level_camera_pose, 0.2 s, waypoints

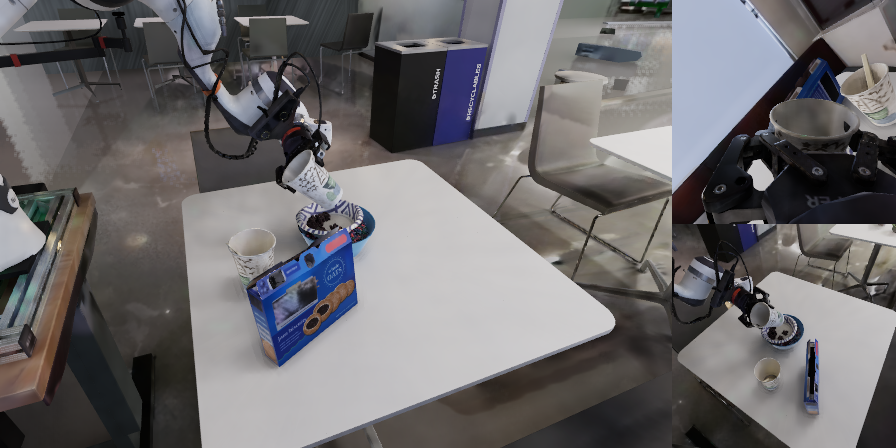R -59 372 698, 19 10 -98, -71 70 -7, 81. Camera 553, 1 57 82, 100 -1 0
R485593425519510402429570493081

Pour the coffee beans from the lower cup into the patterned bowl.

R475590424512512401419558497081
